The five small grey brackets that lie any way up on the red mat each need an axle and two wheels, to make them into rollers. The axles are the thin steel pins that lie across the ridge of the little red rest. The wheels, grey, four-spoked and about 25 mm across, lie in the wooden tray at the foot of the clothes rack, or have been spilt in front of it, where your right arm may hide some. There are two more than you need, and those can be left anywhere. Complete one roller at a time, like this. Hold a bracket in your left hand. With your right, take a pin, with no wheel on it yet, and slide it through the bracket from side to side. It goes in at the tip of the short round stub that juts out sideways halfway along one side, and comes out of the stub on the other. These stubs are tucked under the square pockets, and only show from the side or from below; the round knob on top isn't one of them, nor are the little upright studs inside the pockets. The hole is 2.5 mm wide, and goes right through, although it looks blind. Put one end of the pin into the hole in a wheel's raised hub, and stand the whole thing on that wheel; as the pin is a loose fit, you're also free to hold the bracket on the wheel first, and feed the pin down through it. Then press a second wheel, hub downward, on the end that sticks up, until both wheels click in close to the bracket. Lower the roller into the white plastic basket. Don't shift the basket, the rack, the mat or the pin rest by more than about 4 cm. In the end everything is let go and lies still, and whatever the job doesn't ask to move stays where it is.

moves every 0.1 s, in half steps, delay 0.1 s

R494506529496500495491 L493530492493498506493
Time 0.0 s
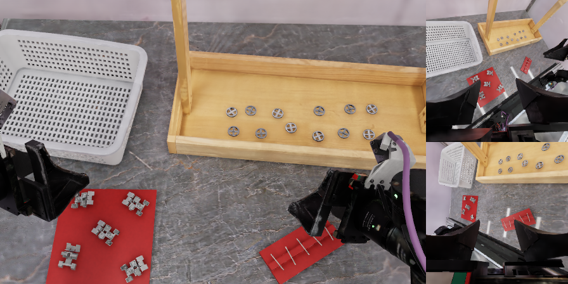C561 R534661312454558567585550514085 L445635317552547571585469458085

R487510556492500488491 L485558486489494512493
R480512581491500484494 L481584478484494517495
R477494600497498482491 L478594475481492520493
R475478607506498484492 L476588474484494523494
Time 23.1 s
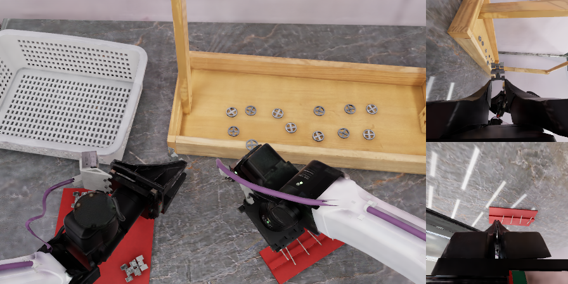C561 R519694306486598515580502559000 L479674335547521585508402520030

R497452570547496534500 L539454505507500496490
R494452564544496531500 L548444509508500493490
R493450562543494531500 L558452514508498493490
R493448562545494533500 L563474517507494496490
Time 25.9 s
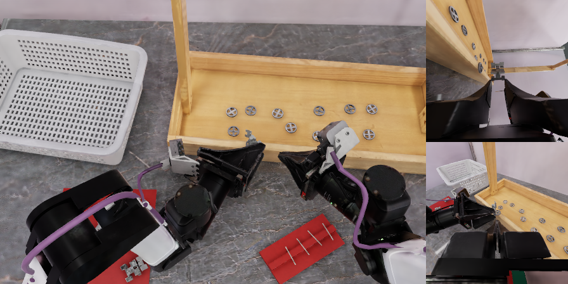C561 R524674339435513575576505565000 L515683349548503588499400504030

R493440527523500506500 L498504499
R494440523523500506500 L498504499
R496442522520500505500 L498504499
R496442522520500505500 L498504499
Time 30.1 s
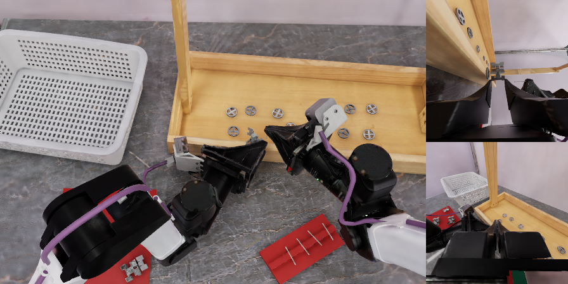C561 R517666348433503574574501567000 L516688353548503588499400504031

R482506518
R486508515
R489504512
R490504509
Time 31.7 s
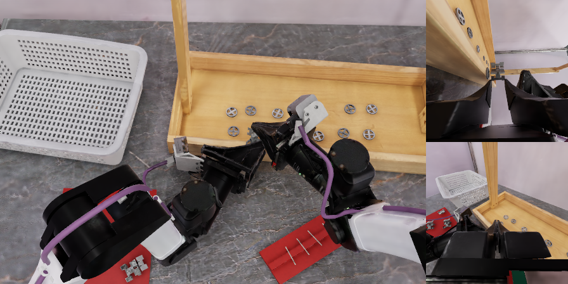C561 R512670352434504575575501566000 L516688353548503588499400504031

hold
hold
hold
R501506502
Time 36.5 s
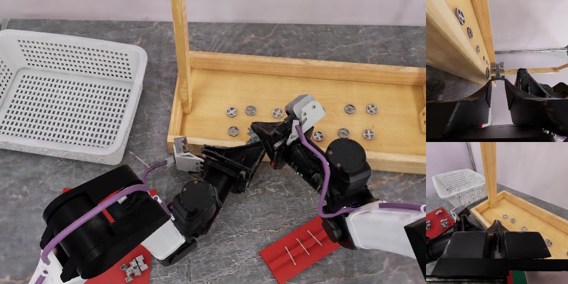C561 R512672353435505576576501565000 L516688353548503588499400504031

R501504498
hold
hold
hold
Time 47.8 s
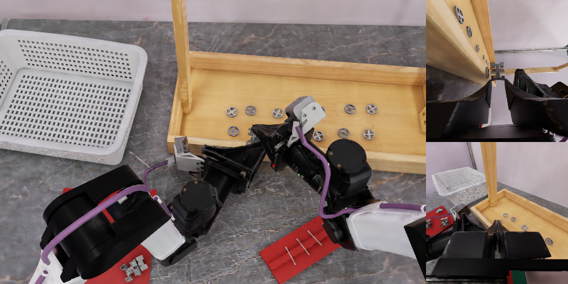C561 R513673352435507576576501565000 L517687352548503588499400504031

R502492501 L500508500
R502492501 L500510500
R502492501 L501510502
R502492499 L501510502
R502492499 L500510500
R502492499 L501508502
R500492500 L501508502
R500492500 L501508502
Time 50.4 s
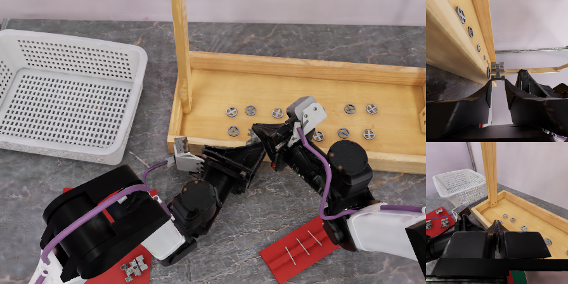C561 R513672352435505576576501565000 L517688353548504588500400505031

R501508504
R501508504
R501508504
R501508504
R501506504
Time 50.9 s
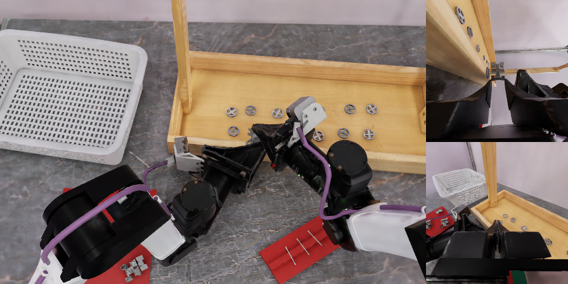C561 R513672352435505576576501565000 L517688353548504588500400504031

R499504504
R499504502
hold
hold
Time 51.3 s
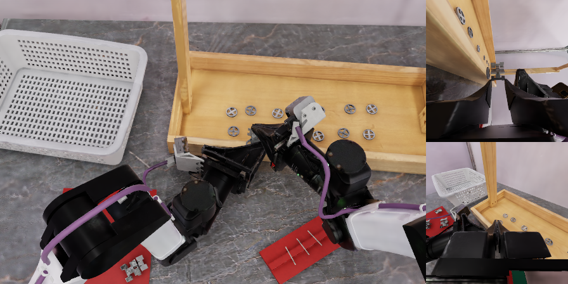C561 R512673352435506576576501565000 L517688353548504588500400504031

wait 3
R500496500
hold
R500496500
R500496500
R500496500
R500496500
R500496500
R500496500
R500496500
R500496500
R500496500
R500498500
R500502500498500501500
R500504500
R500506500
R500508500
R500510500498500499500
R500510500
R500510500
R500510500
R500510500
R500510500
R500510500
R500510500
R500508500
R500508500
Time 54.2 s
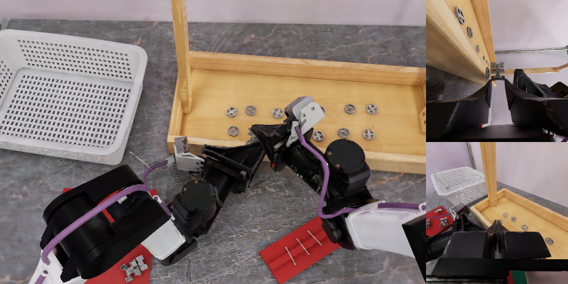C561 R512674352435507576576501565000 L517688353548504588500400504031

R500504500
hold
hold
hold
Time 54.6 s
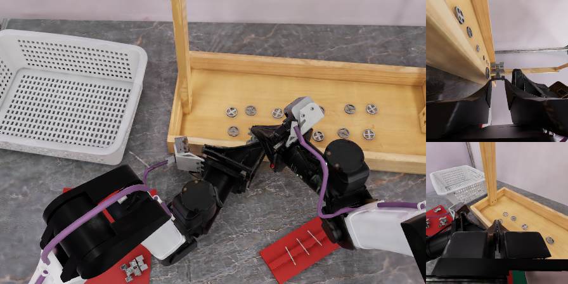C561 R513674352435508576576502565000 L517688353548503588500400504031

hold
R500502500
R500506500
R500508500498500499500
R500510500
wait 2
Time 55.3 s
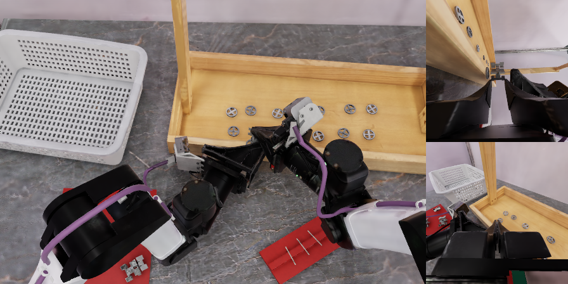C561 R512676353435509576576502565000 L517688353548503588500400504031

R500500500500500500514
R500498500500500500510
R500498500500500500508
hold
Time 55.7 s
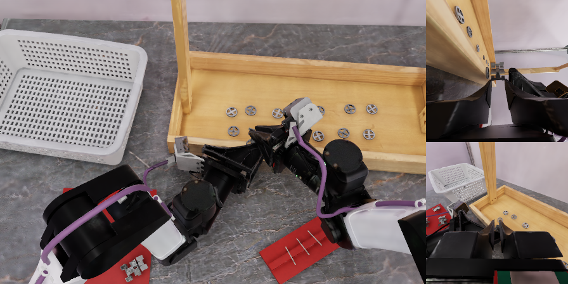C561 R513676352436510576576502565011 L517688353548503588500400504031

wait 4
R508492491
R514486483
R520482475
R523478466
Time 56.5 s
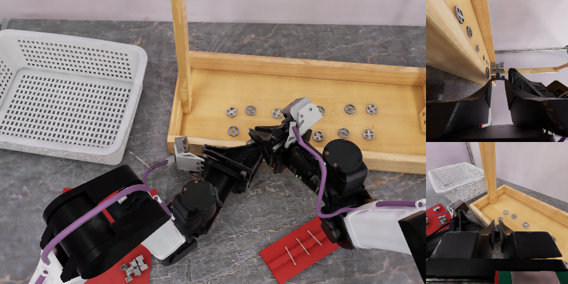C561 R513676352436510576576502565010 L517688353548503588500400504031

R549494482488506495504
R567516501472512489500
R558526506472510489500
R560532514464512485506
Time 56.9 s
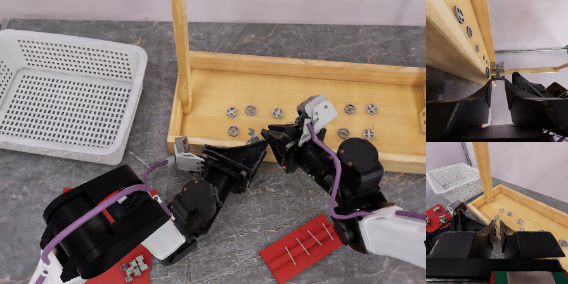C561 R520674352440514578580504561013 L517688353548503588500400504031

R559534516460510485506
R546524509469508486500
R560522514467510487506
R564532511462510484505
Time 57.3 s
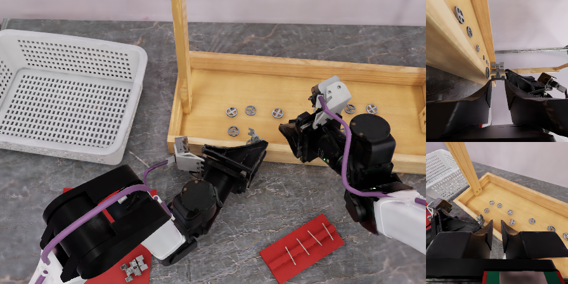C561 R529677357447530579584509553020 L517688353548503588500400504031

R552524508469508486500
R562526513466512485506
R563544509460512483506
R552544506464510485500
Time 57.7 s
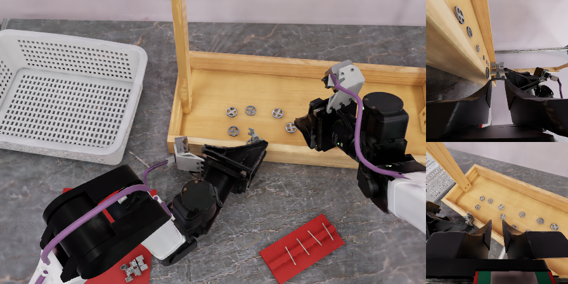C561 R537678361454544577588511546027 L517688353548503588500400504031

R566548512461512482505
R573556508455514480505
R558546506464510483500
R556544507461514482506
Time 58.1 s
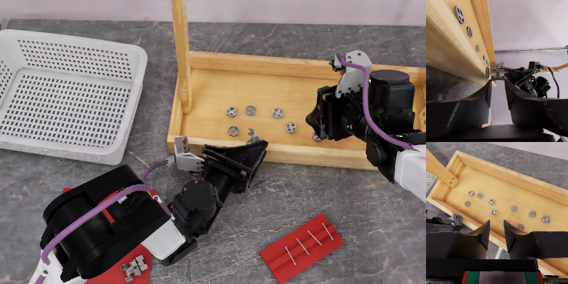C561 R545682367462558572591512538033 L517688353548503588500400504031

R550548500455516482506
R521542508450518479500
R498538509447522476500
R463538494443524477500
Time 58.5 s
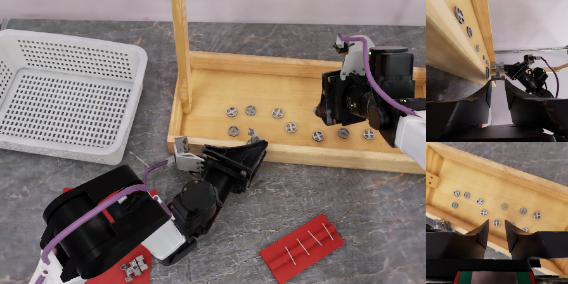C561 R551685373473572564595511529039 L517688353548503588500400504031

R433538484439524478500
R443536471451518483500
R459546466453520482500
R481554462453522481500
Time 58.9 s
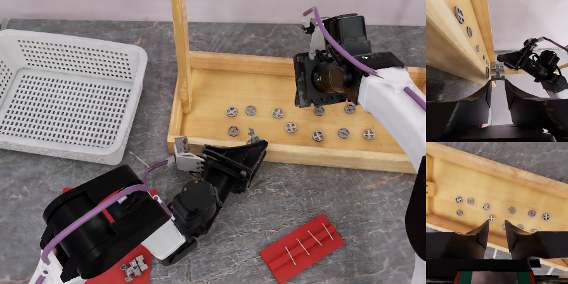C561 R539687377482585550597508521039 L517688353548503588500400504031

R481550476457522481500
R489542476468516484500
R489542462471510488500
R496536464478508490500
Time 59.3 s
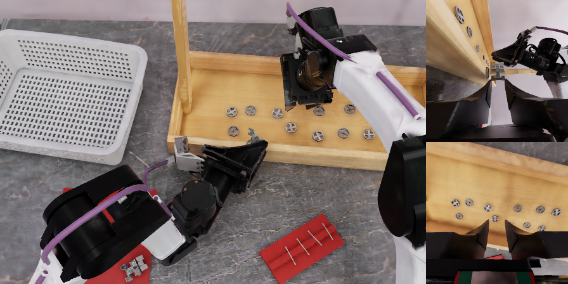C561 R536693377491592538599505511039 L517688353548503588500400504031

R498532480483506490500
R496534485487506491500
R493534483487504491500
R491532482487502491500
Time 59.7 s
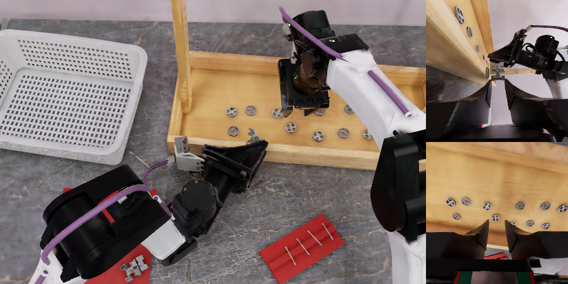C561 R536696376494594533600504508039 L517688353548503588500400504031

R491530484488502493500
R492528488490502493500
R497524484490502493500
R497518484492502494500
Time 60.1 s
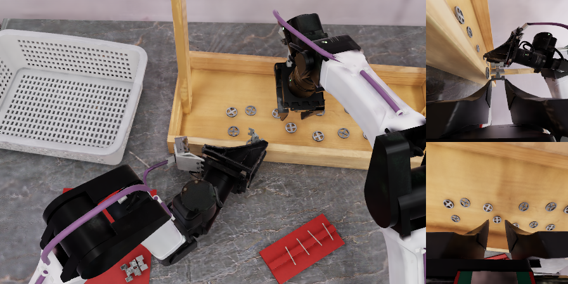C561 R535699376495595530600503507039 L517688353548503588500400504031

R497512484492500494500
R497510484494500493500
R497510484494500493500
R497512484494500493500
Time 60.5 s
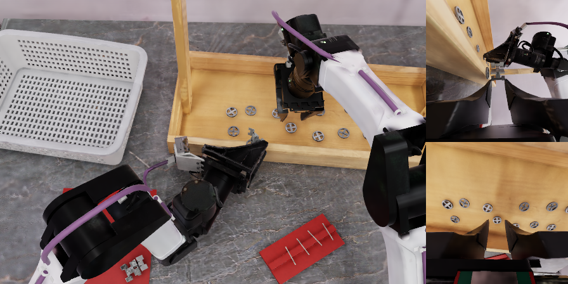C561 R535699376496595530600502506039 L517688353548503588500400504031

R498512486494500495500
R501510489495500497500
R504508493
R505506494
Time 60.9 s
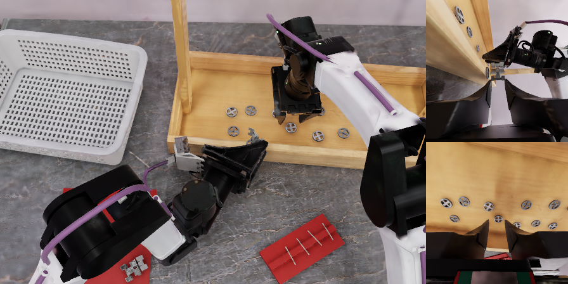C561 R534700375497596528600501507039 L517688353548503588500400504031

R503504497
R504504499
R504504499
R504504499
R504504499
R501504498
R501504498
R502502499
R502500501
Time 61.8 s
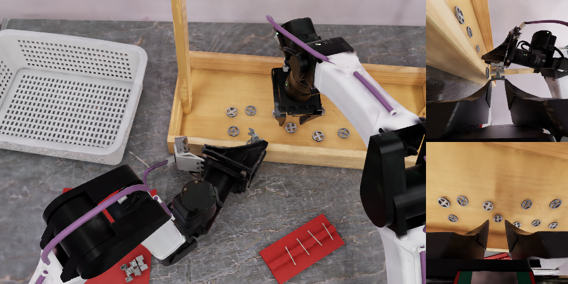C561 R534701374498596527600500506039 L517688353548503588500400504031

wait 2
R500506500
R500512500 L498502501
R500516500 L500502500501500502490
R500516506 L499504498
R499514511 L499504498
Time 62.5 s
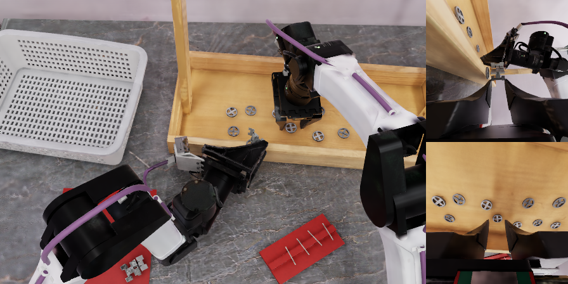C561 R535703373498597525600500506039 L517688353548503588500400504031

R499516511 L498504501
R497512511 L498504501
R497508511 L498504501
R497502511 L499504498
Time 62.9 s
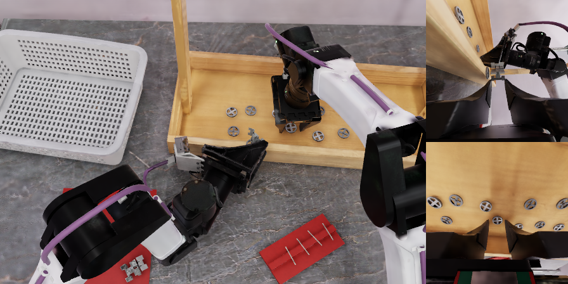C561 R535705372498597525600500506039 L517688353548503588500400504031

R497500511 L499504498
R496500509 L499504498
R498498509 L498506501
R498498507 L500506500
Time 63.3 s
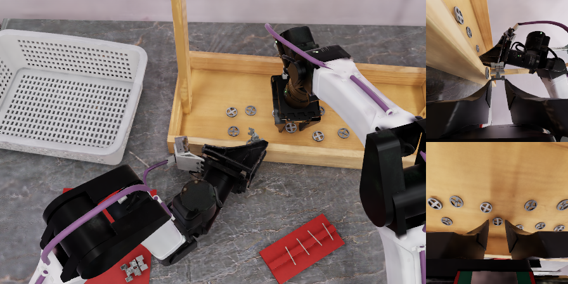C561 R534705373498597526600500506039 L517688353548503588500400504031

R499498504 L499506498
L499506498
L499506498
L500504500
hold
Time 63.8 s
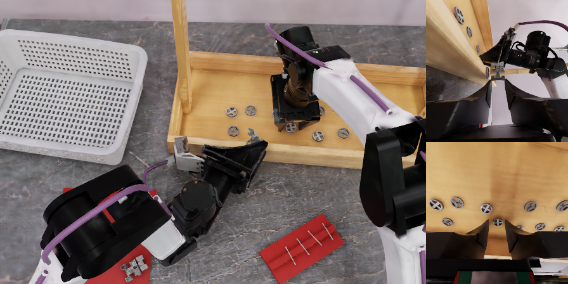C561 R534705373498596527600500506039 L517688353548503588500400504031

hold
hold
hold
R499500502500500500460
R499500502500500500460
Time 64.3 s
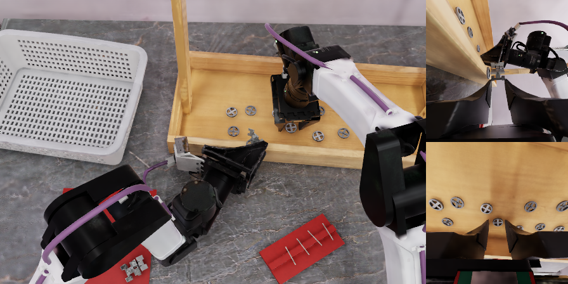C561 R534705374498596527600500507032 L517688353548503588500400504031

R498500501500500500475
R499502498498500501476
R499502496498500501476
R501502496498500501476
R501490498
R501480498
R501466498
R501452498
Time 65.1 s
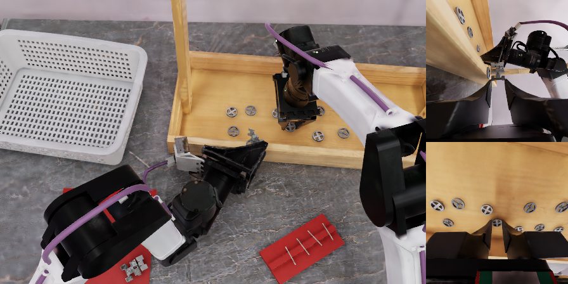C561 R534705374498596527600500507024 L517688353548503588500400504031

R498414494
R497384488
R496360478
R493346469
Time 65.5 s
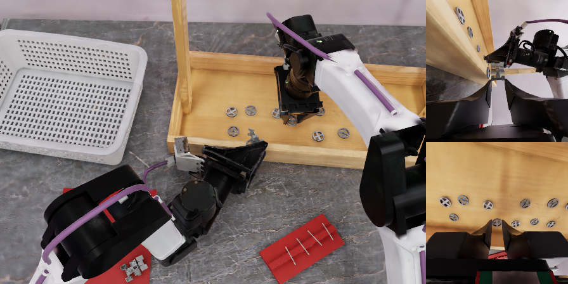C561 R534697375498596527600500507024 L517688353548503588500400504031

R487356450
R478370431
R454398415
R431414414
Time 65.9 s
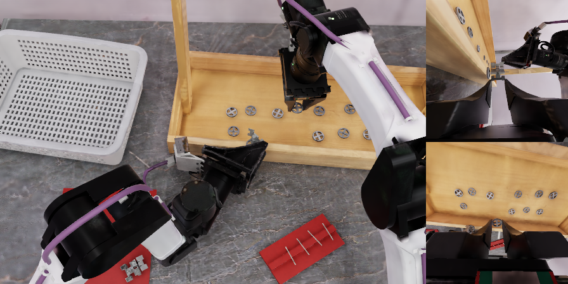C561 R534683371498596526600500506024 L517688353548503588500400504031

R432430430
R436450439
R451466452501506498490
R460472462501508496490
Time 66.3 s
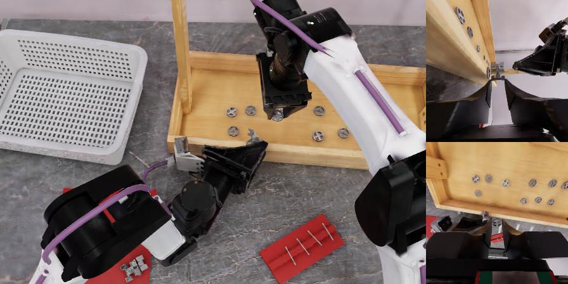C561 R522676363495596526600502510024 L517688353548503588500400504031

R468472468503506495490
R474478474503506495490
R478482483505506496490
R483486490505506496490
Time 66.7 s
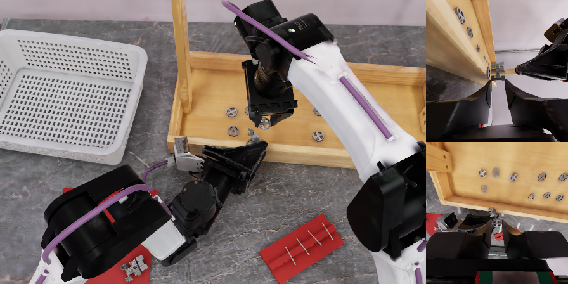C561 R516676359496597525600502509024 L517688353548504588500400504031

R485490492505506496490
R483492492505504496490
R481496493505504496490
R480500495505502496490
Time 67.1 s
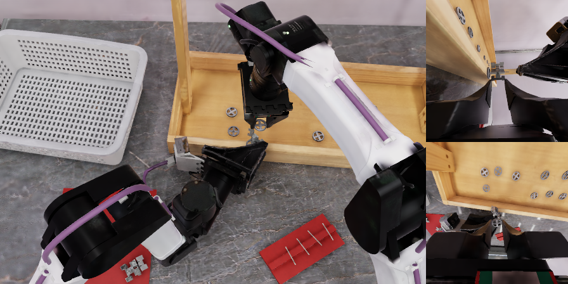C561 R514676358496597525600502508024 L517688353548504588500400504031

R484500496505502496490
R489500497503504497490
R493500498503504495490
R495498497503504495490
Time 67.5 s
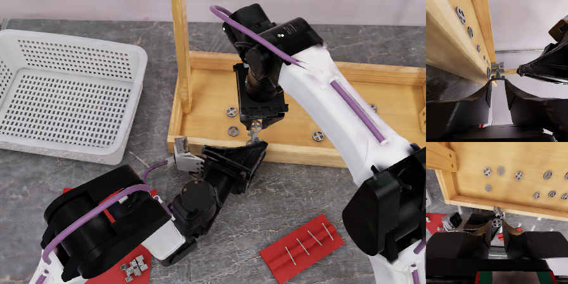C561 R513676358496597526600502508024 L517688353548504588500400504031

R495498497503502495490
R495498497
R495498497
hold
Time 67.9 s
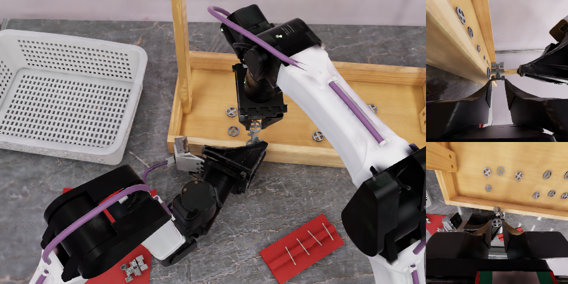C561 R512676358497596527600501507024 L517688353548504588500400504031

hold
hold
hold
hold
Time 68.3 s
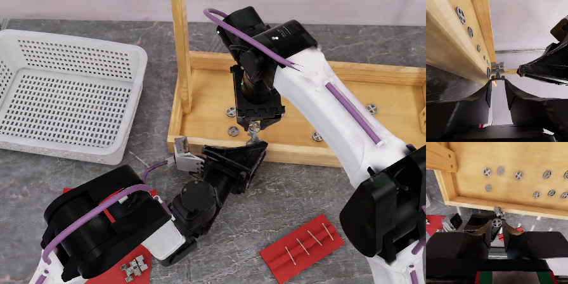C561 R512677358498596527600500507024 L517688353548504588500400504031

hold
hold
hold
hold
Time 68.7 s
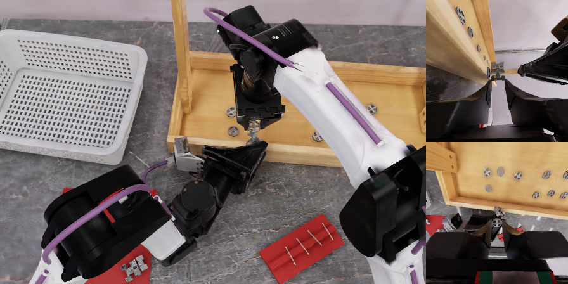C561 R512676358498596527600500507024 L517688353548504588500400504031

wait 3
R500506500
R500510500
R502516499
R502522499
R502520499
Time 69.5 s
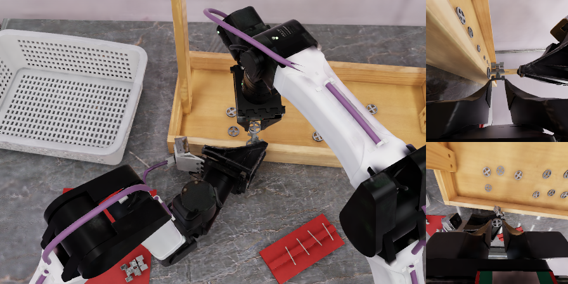C561 R512677357499596526600499507024 L517688353548504588500400504031

R499508502
R497498505506500505490
R498496507506500505490
R499496504
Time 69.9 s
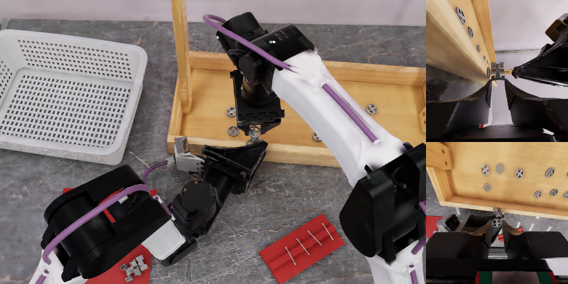C561 R512680357499597525600499507024 L517688353548504588500400504031

R499492502
R501492502
R498486501
R499484498
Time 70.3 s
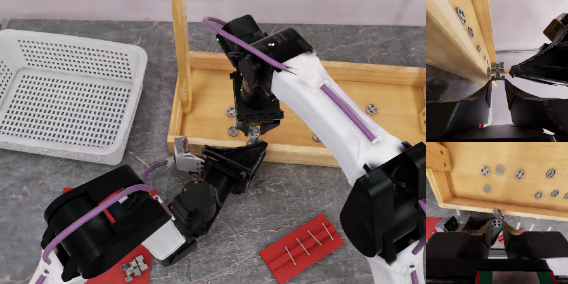C561 R512681357500597526600499506024 L517688353548504588501400504031

R498482499
R498488499
R498496499
hold
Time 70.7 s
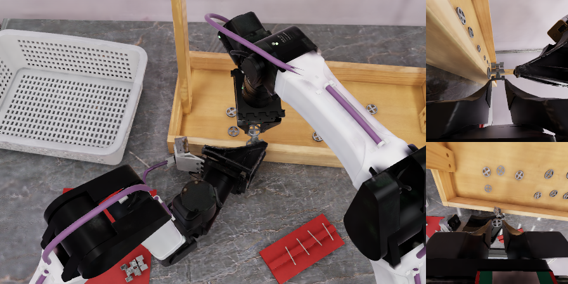C561 R512679357498596528600500507024 L517688353548504588501400504031

R500504500
R500504500
R500504500
R500504500
R500504500
R500504500
R502504499
R502504499
R502504499
R500504500
R500504500
R500504500
R500504500
R500504500
R502506501
R504506501
R504506501
R502506499
R500506500
